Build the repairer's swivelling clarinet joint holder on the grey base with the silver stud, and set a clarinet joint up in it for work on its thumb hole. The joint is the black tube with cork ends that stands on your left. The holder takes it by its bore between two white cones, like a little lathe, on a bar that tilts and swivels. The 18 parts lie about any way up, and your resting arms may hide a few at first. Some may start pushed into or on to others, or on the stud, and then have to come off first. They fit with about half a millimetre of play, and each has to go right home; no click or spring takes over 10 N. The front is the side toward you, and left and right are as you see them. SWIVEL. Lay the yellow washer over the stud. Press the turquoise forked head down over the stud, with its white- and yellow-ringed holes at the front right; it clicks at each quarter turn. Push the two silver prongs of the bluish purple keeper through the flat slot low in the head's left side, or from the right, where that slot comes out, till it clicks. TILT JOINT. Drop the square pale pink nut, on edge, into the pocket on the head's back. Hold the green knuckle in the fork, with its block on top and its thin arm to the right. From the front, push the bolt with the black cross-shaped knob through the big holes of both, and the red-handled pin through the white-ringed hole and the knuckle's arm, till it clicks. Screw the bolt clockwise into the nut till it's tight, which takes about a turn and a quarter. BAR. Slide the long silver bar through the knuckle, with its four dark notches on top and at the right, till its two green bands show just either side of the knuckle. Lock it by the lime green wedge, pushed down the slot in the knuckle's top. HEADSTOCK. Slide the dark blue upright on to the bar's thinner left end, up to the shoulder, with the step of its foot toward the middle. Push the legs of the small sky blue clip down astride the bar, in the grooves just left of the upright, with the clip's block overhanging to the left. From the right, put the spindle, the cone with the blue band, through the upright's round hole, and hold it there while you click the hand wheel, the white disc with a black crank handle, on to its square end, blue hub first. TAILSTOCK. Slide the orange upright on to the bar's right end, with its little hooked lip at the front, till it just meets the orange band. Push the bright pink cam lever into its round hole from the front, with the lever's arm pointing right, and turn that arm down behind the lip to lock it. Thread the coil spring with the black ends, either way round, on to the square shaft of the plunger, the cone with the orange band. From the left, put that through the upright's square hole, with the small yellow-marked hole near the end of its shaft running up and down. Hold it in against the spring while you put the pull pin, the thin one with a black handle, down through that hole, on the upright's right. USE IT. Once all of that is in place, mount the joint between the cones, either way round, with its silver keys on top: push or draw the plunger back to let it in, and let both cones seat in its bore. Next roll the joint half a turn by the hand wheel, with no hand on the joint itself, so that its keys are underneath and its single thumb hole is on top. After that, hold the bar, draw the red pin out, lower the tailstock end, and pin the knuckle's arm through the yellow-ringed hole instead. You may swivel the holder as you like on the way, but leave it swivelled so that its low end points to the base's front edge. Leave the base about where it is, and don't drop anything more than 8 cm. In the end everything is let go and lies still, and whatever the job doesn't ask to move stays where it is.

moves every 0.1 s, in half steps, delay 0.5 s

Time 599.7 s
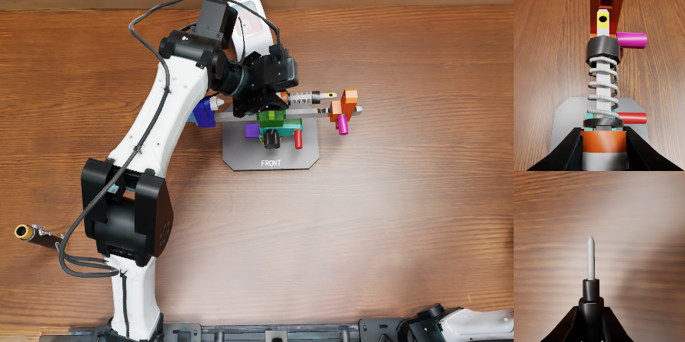C572 R626709287472589536596529503014 L512682342575566503504499400026

R476450571495540540490
R473448568493538542490
R470448569492538540490
R469448566489536541490
